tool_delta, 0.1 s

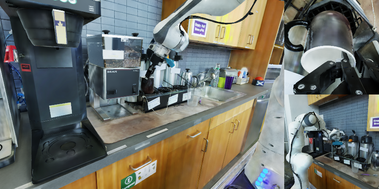R 27 155 837, -42 90 9, -21 0 -98, 18. Camera 350, 1 28 96, 100 -4 0

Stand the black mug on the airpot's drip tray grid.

R502502498500501500511
